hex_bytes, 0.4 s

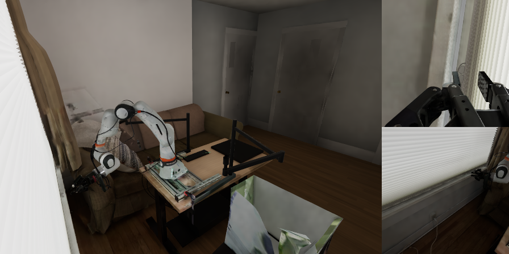R -773 805 988, -61 17 -78, -3 -98 -20, 30. Camera 1161, 0 35 94, 100 0 0

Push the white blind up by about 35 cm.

7A47ED83268256295FA96
